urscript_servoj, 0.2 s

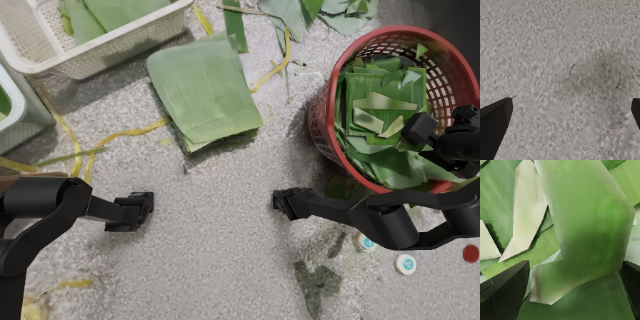R joints 120 99 103 -87 -3 -27, 170 -512 220, 10 -8 -99, -55 -83 1, 64. L joints -1 69 74 -45 0 0, -346 237 297, -77 1 -64, 2 100 0, 86. Camera 125 -5 673, 2 -12 -99, 0 -99 12
servoj([2.0916, 1.7254, 1.7896, -1.5165, -0.0487, -0.4656]) # right
rq_move(64) # right
servoj([-0.0226, 1.1974, 1.2919, -0.7899, -0.0035, 0.0035]) # left
rq_move(0) # left

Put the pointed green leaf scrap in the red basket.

servoj([2.0931, 1.7293, 1.7874, -1.5151, -0.0471, -0.4600]) # right
rq_move(76) # right
